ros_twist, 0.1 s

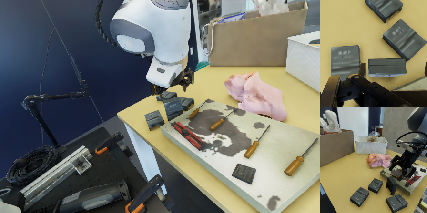R 585 86 119, 22 52 -83, 92 -39 1, 87. Camera 294 -361 377, 39 78 -49, 81 -55 -22

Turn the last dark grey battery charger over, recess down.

twist: {linear: {x: 0.001, y: -0.004, z: -0.021}, angular: {x: 0.24, y: -0.10, z: 0.01}}
gripper: {position: 0.087}
